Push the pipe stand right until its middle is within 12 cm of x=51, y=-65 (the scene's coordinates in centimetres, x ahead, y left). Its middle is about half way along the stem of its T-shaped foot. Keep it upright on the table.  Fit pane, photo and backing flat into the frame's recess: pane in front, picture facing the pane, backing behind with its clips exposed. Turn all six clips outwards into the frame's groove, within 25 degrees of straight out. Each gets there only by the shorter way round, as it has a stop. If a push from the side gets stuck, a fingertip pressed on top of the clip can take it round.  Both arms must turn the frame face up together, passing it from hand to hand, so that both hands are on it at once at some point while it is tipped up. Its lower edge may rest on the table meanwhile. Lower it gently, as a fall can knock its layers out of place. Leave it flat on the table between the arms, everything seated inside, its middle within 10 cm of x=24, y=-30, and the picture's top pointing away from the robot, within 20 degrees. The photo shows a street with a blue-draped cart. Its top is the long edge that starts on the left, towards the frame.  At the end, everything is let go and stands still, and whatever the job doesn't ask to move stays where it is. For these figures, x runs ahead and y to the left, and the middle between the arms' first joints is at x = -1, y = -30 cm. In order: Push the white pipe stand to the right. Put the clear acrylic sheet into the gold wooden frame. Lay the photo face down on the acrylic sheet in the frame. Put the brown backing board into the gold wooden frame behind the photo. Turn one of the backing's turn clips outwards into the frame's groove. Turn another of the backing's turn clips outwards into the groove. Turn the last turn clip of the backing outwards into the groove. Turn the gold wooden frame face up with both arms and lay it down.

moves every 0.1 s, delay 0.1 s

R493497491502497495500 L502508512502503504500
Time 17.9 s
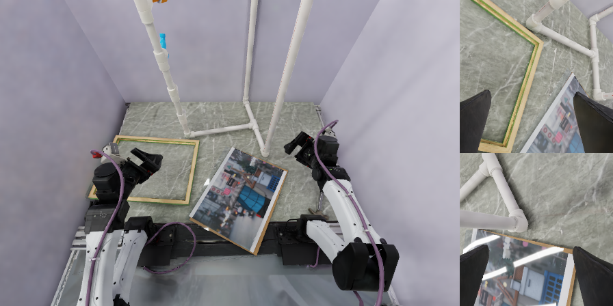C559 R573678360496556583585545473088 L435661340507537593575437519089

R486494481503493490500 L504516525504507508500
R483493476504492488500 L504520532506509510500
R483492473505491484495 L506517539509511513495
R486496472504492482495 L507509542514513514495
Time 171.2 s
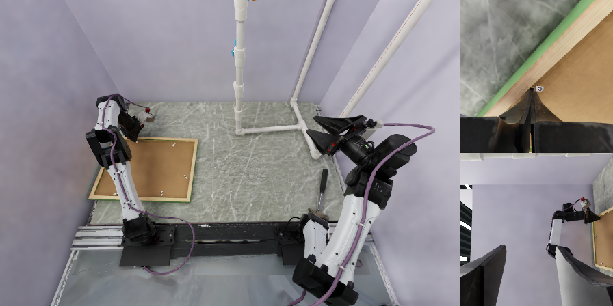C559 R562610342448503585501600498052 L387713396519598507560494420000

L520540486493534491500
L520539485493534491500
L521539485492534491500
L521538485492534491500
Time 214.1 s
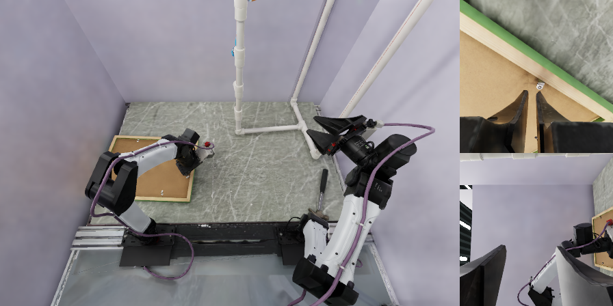C559 R562611342448503585501600498052 L458710348513598512555503417010

L506499500502532497500
L506499500502532497500
L506499499502532497500
L505499498501532498505
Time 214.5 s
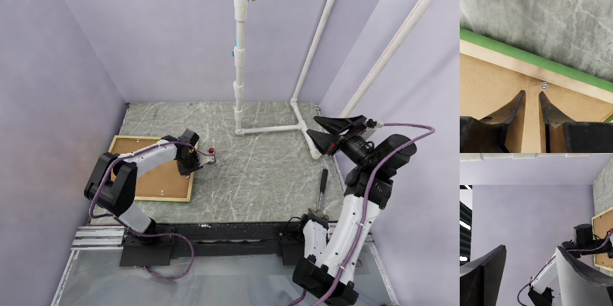C559 R562611342448503585501600498052 L459710349516598510529505405014

L504499497501532498505
L504499496500524498500
L504499496500515497500
L504499496499508497500
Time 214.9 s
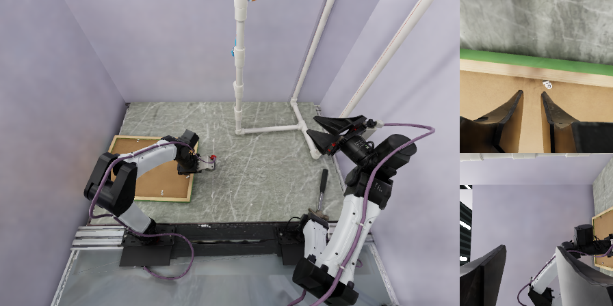C559 R562611342448503585501600498052 L459710350518598507503507400019

L504499496499504497500
L504499496498502496500
L504499496498501496500
L503499496498501497500
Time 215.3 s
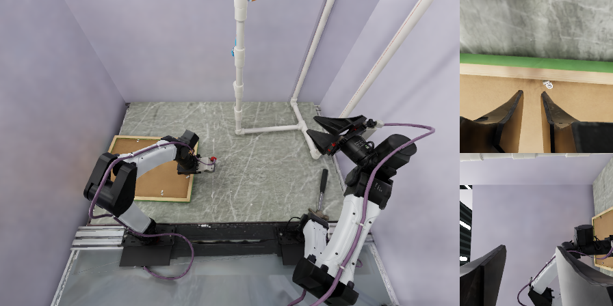C559 R562611342448503585501600498052 L459710350519598506498507400019

L502499497
L501500498
hold
hold
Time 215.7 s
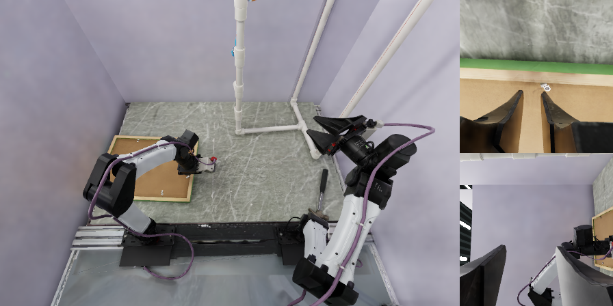C559 R562611342448503585501600498052 L460709349521598505497506400019

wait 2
L498503497499499501500
L497505494498499502500
L496507492498499503500
L496505494498499503500
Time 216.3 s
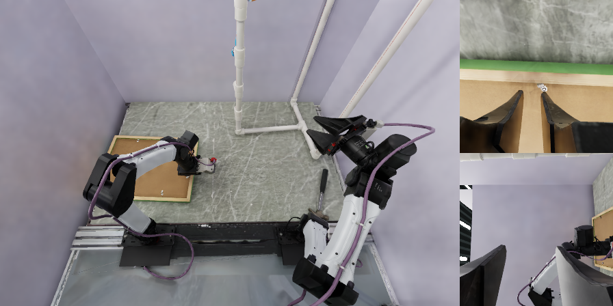C559 R562611342448503585501600498052 L460710348521598504497505400019

L497506497
L498507500
L498510500
L498510500
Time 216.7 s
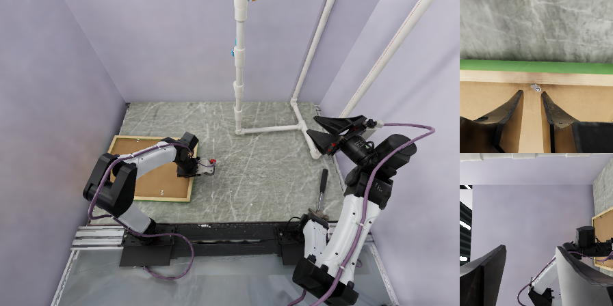C559 R562611342448503585501600498052 L459711346520598502497503400019

L499508502
L501505505
L501505506
L501505505
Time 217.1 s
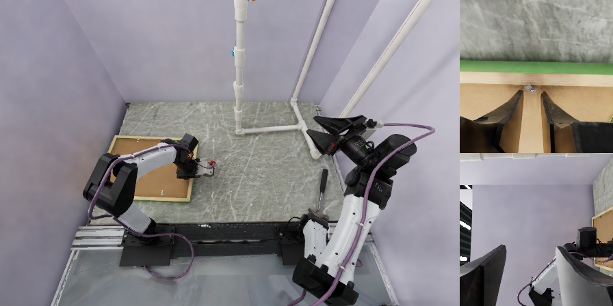C559 R562611342448503585501600498052 L458712345519598501497502400019

L501505505
L500504504
L500503503
L500501502
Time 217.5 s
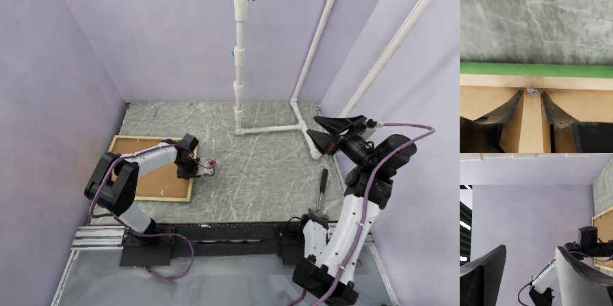C559 R562611342448503585501600498052 L459713346519598502498502400019

hold
hold
hold
hold
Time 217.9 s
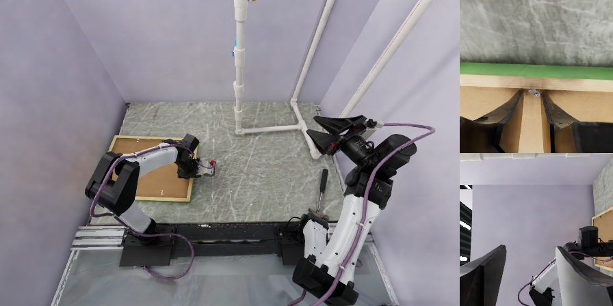C559 R562611342448503585501600498052 L459714346518598502498503400019

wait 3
L501501501
L502503501
L501507497498500500500
L500509494496500500500
L499511492495500501500
L498512490494500501500
L497514488493500501500
L497514488493500501500
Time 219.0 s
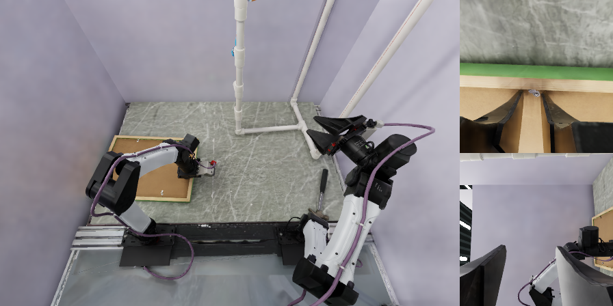C559 R562611342448503585501600498052 L459714346518598502498503400019

L497514486493500501500
L496515484492500501500
L496515484492500501492
L496515483491500501492
L496515483491501501492
L496515485492501501500
L496515485492501501500
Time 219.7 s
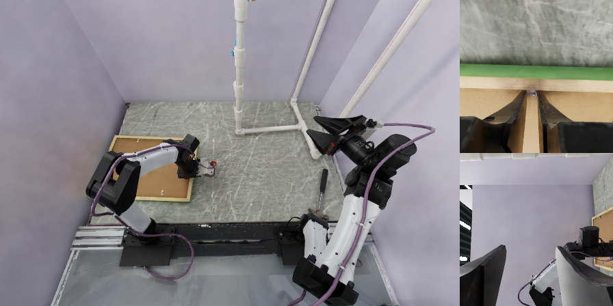C559 R562611342448503585501600498052 L458714345518598501499501400011

L496514485492501501500
L496514485492500501500
L496514485492500501500
L496514485492501501500
L496514485492501501500
L496514485492501501500
L496514485492501501491
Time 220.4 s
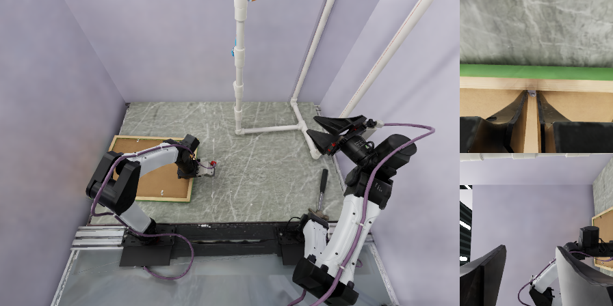C559 R562611342448503585501600498052 L458714345518598501499501400009

L496514485492500501491
L496514485492500501493
L496514485492501501494
L496514485492501501494
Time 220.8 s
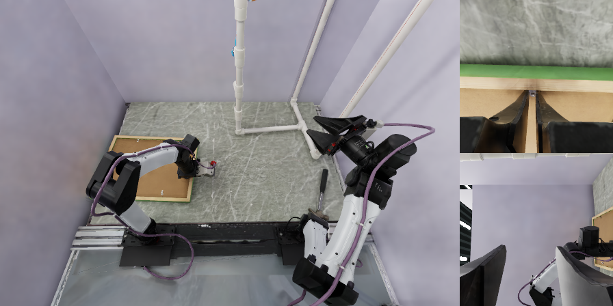C559 R562611342448503585501600498052 L459714345518598501499501400007

L496514485492501501494
L496514485492501501494
L496514485492501501494
L496514485492501501494
L496514485492501501494
L496514485492500501494
L496514485492500501494
L496514485492501501494
L498509492496501501514
L500503499499501500500
L500500501500501499505
L501496505503500498500
L503487509507500497495
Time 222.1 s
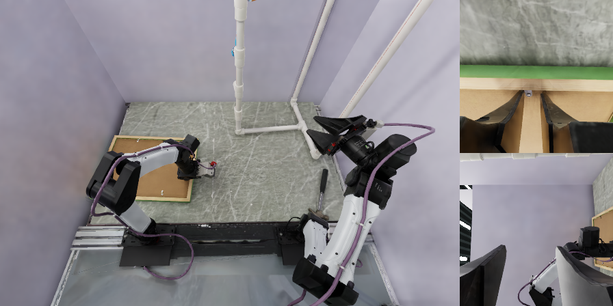C559 R562611342448503585501600498052 L459714344517598499498500400016

L504479510510501495500
L500481521505499494495
L496485530500497493500
L493493538494495493489
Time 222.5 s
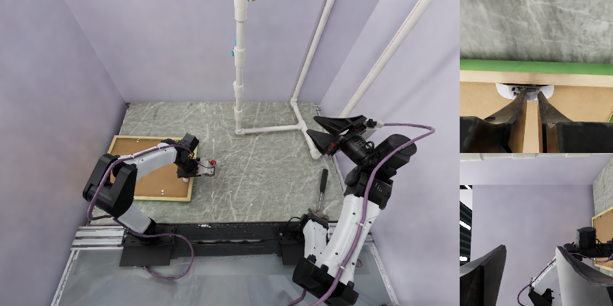C559 R562611342448503585501600498052 L459711346519598502499503400009

L490497543491495494493
L493505528493498495500
L497511513496501496500
L500512501498502496500
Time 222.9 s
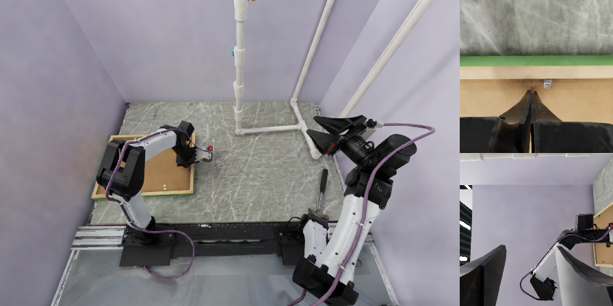C559 R562611342448503585501600498052 L456713358523597498506496400000

L502510498498502496500
L510509496498503497500
L519508494498503497500
L533507492499505497500
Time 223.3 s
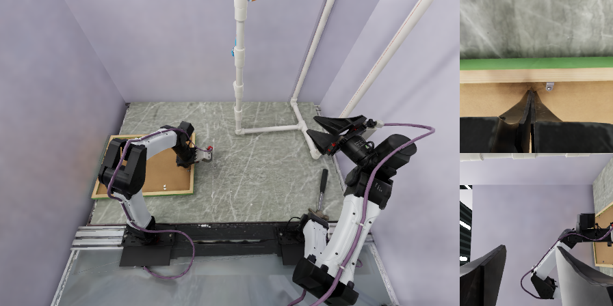C559 R562611342448503585501600498052 L456714358523597497505496400000

L545507490499506497500
L545507491499505496500
L549506491498505495500
L551506491498504495500
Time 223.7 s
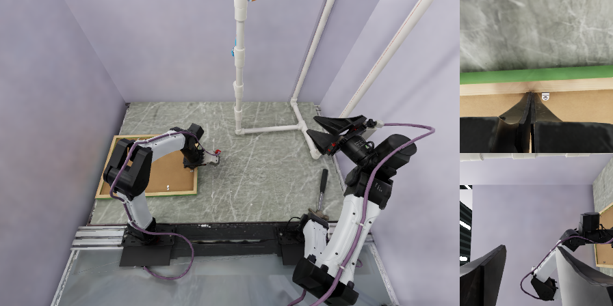C559 R562611342448503585501600498052 L465714357520598498500498400000

L548506492497504494500
L552506490497505494500
L553506489497505494500
L548506490497504494500
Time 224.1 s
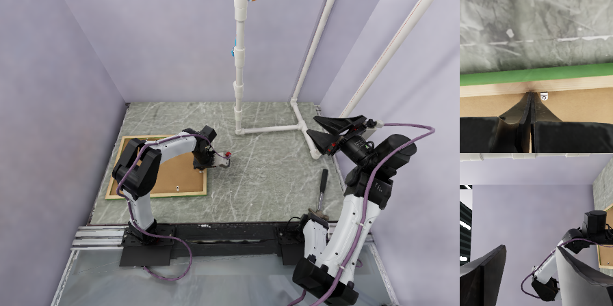C559 R562611342448503585501600498052 L476714355520598498495499400000

L552506489497505494500
L553506488497505494500
L548506490497504494500
L551506488497505494500
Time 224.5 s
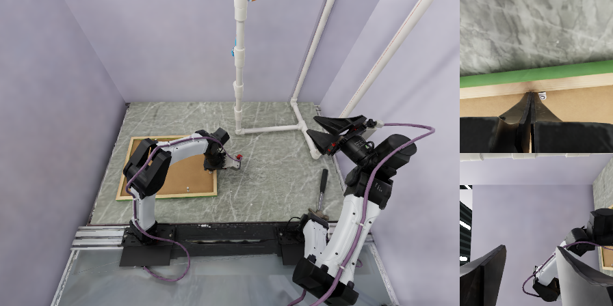C559 R562611342448503585501600498052 L488714354520598498491500400000

L552506487496505495500
L547506488496504495500
L550506487496505495500
L551506485496506496500
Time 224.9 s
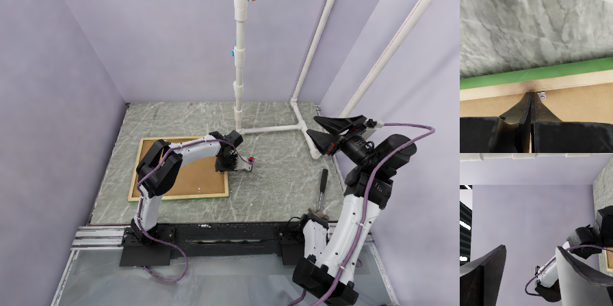C559 R562611342448503585501600498052 L500714353521598498487501401000

L546506487496505496500
L543506487496505496500
L537506486496504496500
L518503490496503497500
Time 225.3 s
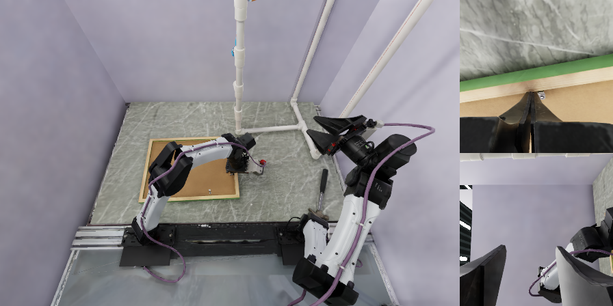C559 R562611342448503585501600498052 L512714351522598498482502402000

L503499493496502497500
L493487494496502497500
L489476495496502497500
L480470503497502497500
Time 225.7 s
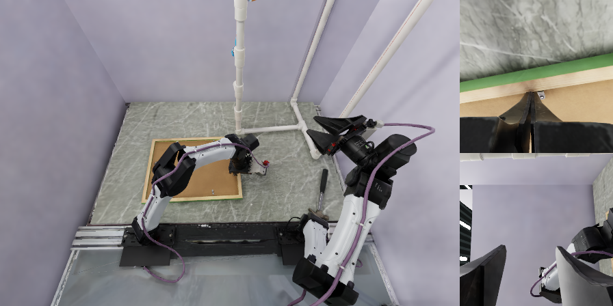C559 R562611342448503585501600498052 L514714350522597498481502402000

L471465513500502495500
L462462522502502495500
L469469518502502496500
L469475518503503497500
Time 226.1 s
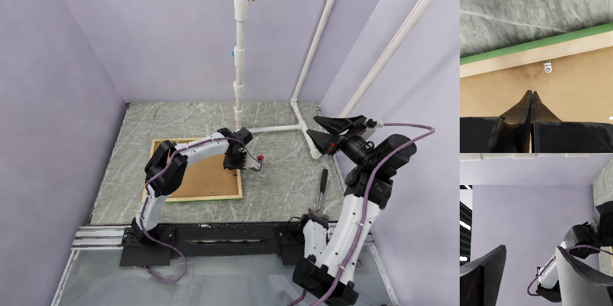C559 R562611342448503585501600498052 L507708355524597498482502402000

L468482516502504498500
L461484518502504498500
L466483517502503498500
L463481518503503498500
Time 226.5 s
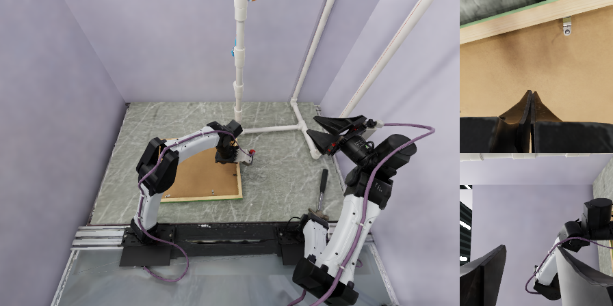C559 R562611342448503585501600498052 L499706361524597499481504402000

L464482515504504498500
L458484515503505499500
L464485512503504499500
L462485514503504499500
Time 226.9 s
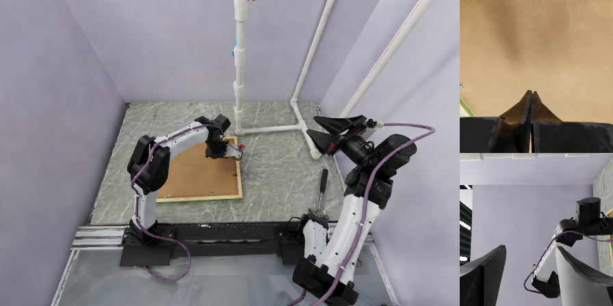C559 R562611342448503585501600498052 L488704366524597502480507402000

L461487510503504499500
L456487510503505500500
L462487509503504499500
L461487508503504499500
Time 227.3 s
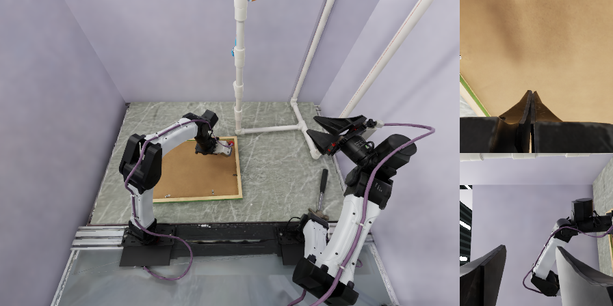C559 R562611342448503585501600498052 L477703371522597503480508402000

L460489505502505500500
L454490505502505500500
L462490504502504500500
L461491501502504500500
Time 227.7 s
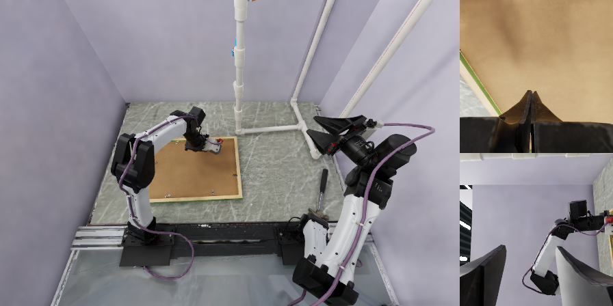C559 R562611342448503585501600498052 L465703375521598505478510403000

L461492498501505500500
L456493497501504500500
L460492499501503500500
L465492496501503500500
